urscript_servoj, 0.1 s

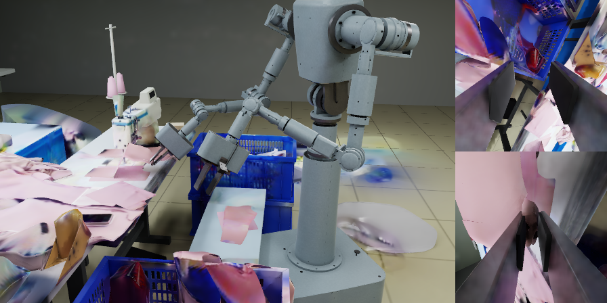R joints 122 -85 -107 -67 -13 51 125, 646 -297 387, 71 -17 -69, -67 15 -73, 13. L joints -104 -83 130 -111 12 90 -135, 551 297 505, 53 5 -85, 84 9 53, 39. Base. Head -30 52. Camera 822 1526 1088, -26 -90 -34, -96 28 0
servoj([2.1355, -1.4886, -1.8633, -1.1757, -0.2331, 0.8927, 2.1753]) # right
rq_move(217) # right
servoj([-1.8074, -1.4438, 2.2646, -1.9372, 0.2162, 1.5671, -2.3584]) # left
rq_move(141) # left
set_base([0.000, 0.000, 0.0000])
set_head([-0.5225, 0.9068])

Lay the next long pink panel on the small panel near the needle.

servoj([2.1301, -1.4866, -1.8636, -1.1739, -0.2368, 0.8797, 2.1835]) # right
rq_move(255) # right
rq_move(139) # left
set_base([0.000, 0.000, 0.0006])
set_head([-0.5211, 0.9059])
